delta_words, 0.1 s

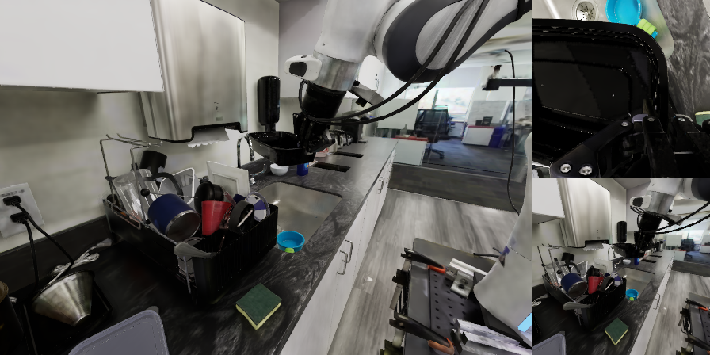R 88 125 503, -18 92 35, 42 40 -82, 9. Camera 441, 0 34 94, 100 0 0

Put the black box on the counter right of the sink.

R left 10 down 4 away 36 tipnear 1 cw 5 close 9
